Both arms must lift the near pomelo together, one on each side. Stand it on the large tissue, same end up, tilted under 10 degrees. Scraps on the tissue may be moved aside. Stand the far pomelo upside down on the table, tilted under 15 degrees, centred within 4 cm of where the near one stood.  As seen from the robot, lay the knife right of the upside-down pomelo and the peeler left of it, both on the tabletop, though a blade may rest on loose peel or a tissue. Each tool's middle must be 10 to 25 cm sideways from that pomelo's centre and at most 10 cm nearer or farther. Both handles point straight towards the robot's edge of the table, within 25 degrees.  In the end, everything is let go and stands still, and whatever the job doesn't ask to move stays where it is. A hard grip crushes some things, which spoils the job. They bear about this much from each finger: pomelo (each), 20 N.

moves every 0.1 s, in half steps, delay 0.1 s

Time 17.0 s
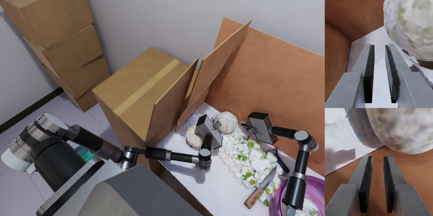C555 R610710368465572560454431556010e603675242 L570705372537545581560555442008e458699322

R494522505 L506522501
R490524506 L510524499
R482514507 L514516498
R478504508 L517504499
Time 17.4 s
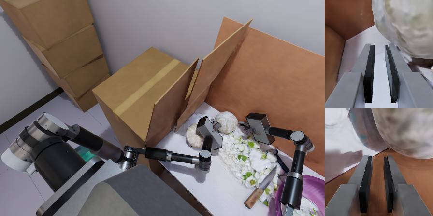C555 R609714369466572560454431556010e602675242 L571709372537545582561555443008e458699322

R484494506e506498498 L513496497
R487490503e512496498 L510490497e507492512
R488482492496500501500 L504480492500502497500e502496512
R486470483494500502500 L500470487501502492500
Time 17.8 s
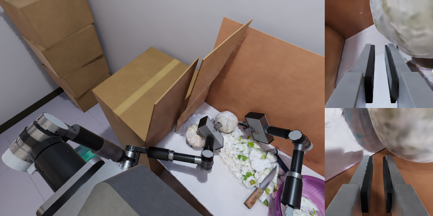C555 R609714370468573560454432558008e603675242 L571710372534545582561556444008e460698322

R487472485494498502500 L498474486499502490500
R487480487494498502500 L498480488498502491500
R488488495 L501490492
R492494499 L503496495
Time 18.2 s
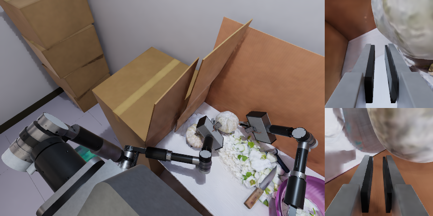C555 R608709367467575557456434561008e604674242 L570706371537544582563553443008e459699322

R492498499 L505498496
R492498499 L505496496
R493498501 L505496496
R493500501 L506498498
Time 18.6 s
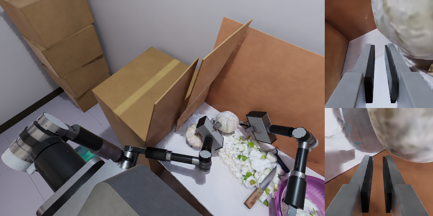C555 R608709366467575557455434561008e604674242 L570706370537544582563552443008e458699322

R492498499 L504498499
R492498499 L503496497
R491498502 L505496496
R493498501 L505498496
R493498501 L505498496
R492498499 L506496498
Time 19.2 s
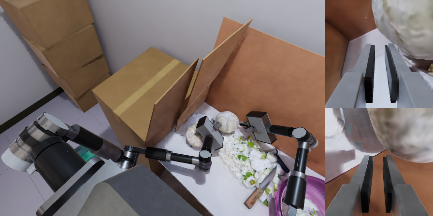C555 R608709366467575557455434561008e604674242 L570706370537544582563552443008e458699322

R492498499 L503496497
R489492493497500503500 L501492494501500494500
R487484487494500505500 L498484491499500490500
R481474477488500507500 L492478484497502484500
R476468468484502508500 L486470477496502477500
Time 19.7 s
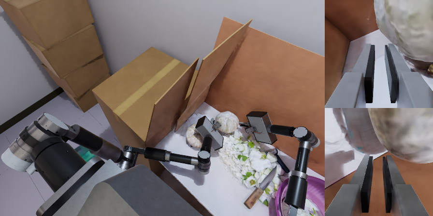C555 R606707364466577554458436564008e605674242 L569704370539543582566549443008e457700322

R472464463482504513500 L484468474494502471500
R470464458479504515500 L484472472493502467500
R468466456479506518500 L483474470493504464500
R467466457480506519500e483498511 L482476469492506462500
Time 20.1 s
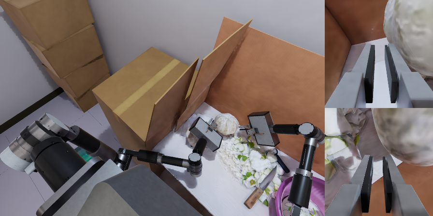C555 R601702355460581542467444576008e606672243 L566696365548535580575531441008e449704320

R468470459481506518500e479502512 L482478469490506464500e443526472
R466470463484508518500 L483478470490506464500e443524467
R470476465483508517500 L484482469489508462500
R473480465484506516500 L486482470489508462500
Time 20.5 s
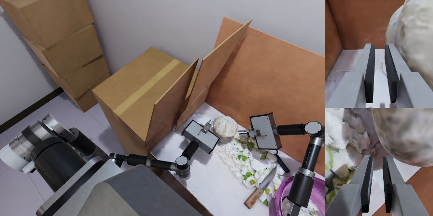C555 R596696345451581533479452585008e604672244 L562690360560524576578504437007e437709316

R476484468486504514500 L484488469489510465500e440518472
R477488470486504512500 L486492468489512465500e436516465
R481492471486504509500e482504507 L483500464489512465500
R484496474487502506500e481502508 L486506462493512467500
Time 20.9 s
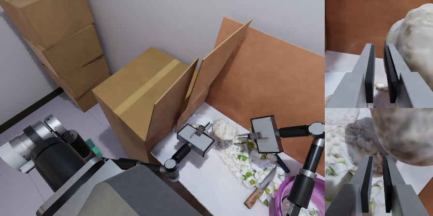C555 R592693338445580526487461591008e603672244 L559687354570511570571479433007e424713312

R482502476486500502500 L487514453497516471500e437508477
R487508475485496497500 L486520446498518476500e436506470
R488514476485494494500 L485526445498512488500
R489516478488494492500 L490530441503510500500
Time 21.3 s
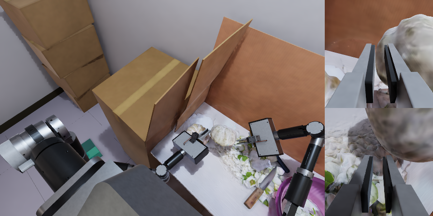C555 R589695332445582516487472595008e601672245 L555689345578498563558464427007e412714308

R488518476489492493500 L491526437502508509500
R485520476489492493500 L490526438501506517500e479500419
R481518474489492496500e480506507 L490522438501504520500e481496396
R477516472487492497500e477508506 L485522442497502521500
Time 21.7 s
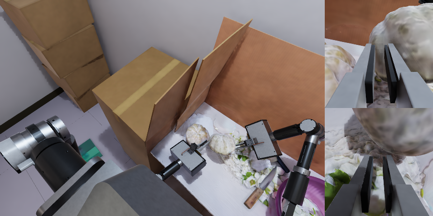C555 R589699327450586507482482597008e600672246 L553695332581503559557471423007e407714299

R473514471487492500500 L484520440495504522500
R473514468486492502500 L484518438495504522500e490486420
R470512465481494503500 L483518439495506522500e486484418
R469510463480494504500 L480520441492508522500
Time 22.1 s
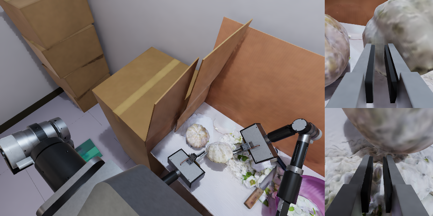C555 R584702321451587496478492597008e597673247 L550700320580519556559480422007e404712283

R467512460480494504500 L480518441493512519500
R467512457480494504500 L480514441494514518500
R464512457478494505500 L478514443494516518500e477484454
R463514456477496506500 L478514443493518516500e473482452
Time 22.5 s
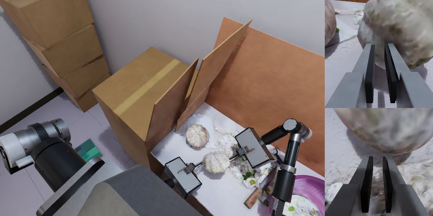C555 R579705312449584481476507597008e595674247 L545704308581534548555485418007e401710274

R465516459478496505500 L477516451493516511500
R468518462480496504500 L480516457495516507500
R476516471487498503500 L487516469497514505500
R500500500500500500500 L500500500500500500500
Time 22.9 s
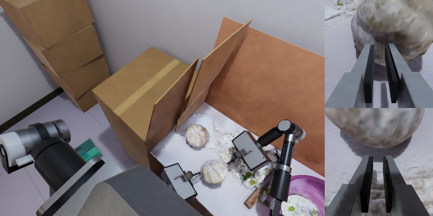C555 R575708307447580471474517595009e593675247 L542707298584542536545485412008e396708270

R500500500500500500500 L500500500500500500500
R490498482493498501500 L501498502
R488506489 L501496504
L503496503
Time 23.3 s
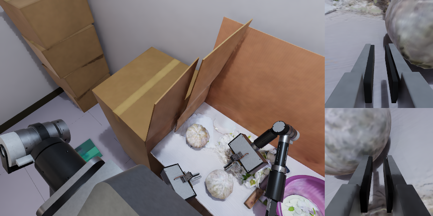C555 R573709304447578468473520594009e591677247 L542707297584543534544485411008e396708271

hold
hold
hold
hold
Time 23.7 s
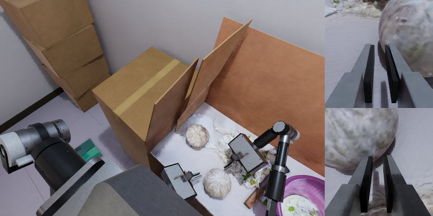C555 R573708304447579468473520594009e591677247 L542707298584542534544485411008e396709271

hold
hold
hold
R509504495 L498504488505502496540
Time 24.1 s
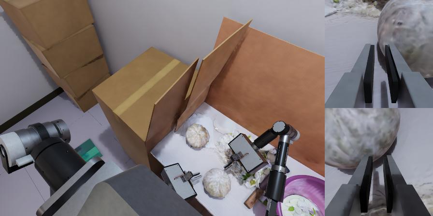C555 R573708304447579468473520594009e591677247 L542707298584542534544485411008e396708271

R518510490 L496508477509504492540
R528520477510494502500 L500516463517506489537e456480466
R531526466520490502500 L506520454523508484522e456474453
R521522469520492502500 L509526458520508486506
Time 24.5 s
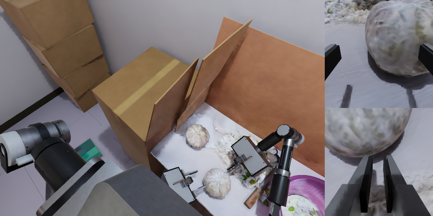C555 R577711301447580471470515594009e593679243 L543707292588531535540490409068e391707269

R508516478517492502500 L516522469517508489500
R501508489508496501500 L519514476515506490500e502496490
R499504496 L519512482512504493500e507496484
L509510492
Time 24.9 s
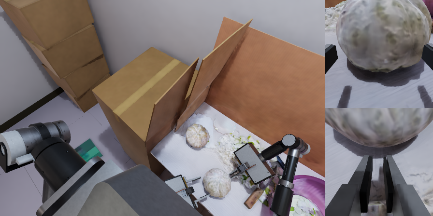C555 R579713297448582476466506594009e595685237 L546710285592519534534498406071e388706267

L502504499
hold
hold
R496500498 L505502503
R490500498 L512504508
